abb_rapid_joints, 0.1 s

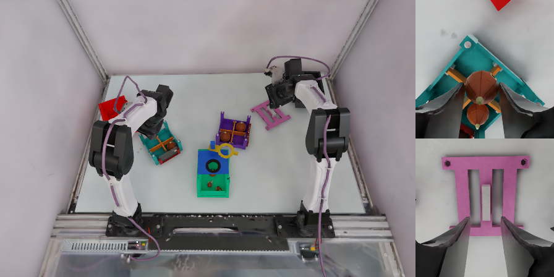R joints 4 124 102 -39 -14 -23, 504 -249 87, 46 26 -85, 50 -86 1, 36. L joints -14 110 82 -63 -33 -91, 360 274 90, 15 51 -84, 97 -24 2, 39. Camera -174 13 968, 50 3 -87, 1 -100 -3
T_ROB_R: MoveAbsJ [3.7,124.1,101.7,-38.5,-14.0,-23.0], vmax, fine, tool0;
T_ROB_R: g_MoveTo 35.8;
T_ROB_L: MoveAbsJ [-14.5,109.6,82.5,-62.6,-32.8,-90.9], vmax, fine, tool0;
T_ROB_L: g_MoveTo 38.6;

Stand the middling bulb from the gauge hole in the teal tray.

T_ROB_R: g_MoveTo 35.4;
T_ROB_L: MoveAbsJ [-14.2,111.6,80.7,-62.7,-35.0,-91.9], vmax, fine, tool0;
T_ROB_L: g_MoveTo 0.0;
